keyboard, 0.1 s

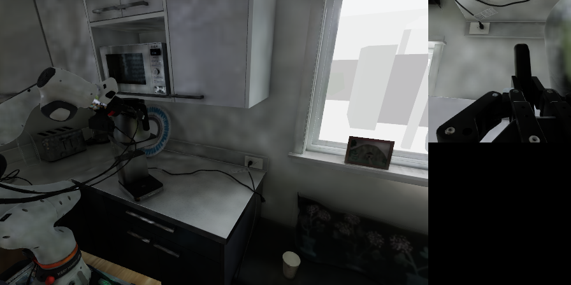R -297 219 843, 54 54 64, -80 9 60, 17. Camera 885, -1 37 93, 100 2 0

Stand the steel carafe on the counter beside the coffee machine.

> a11 w7 e1 x17
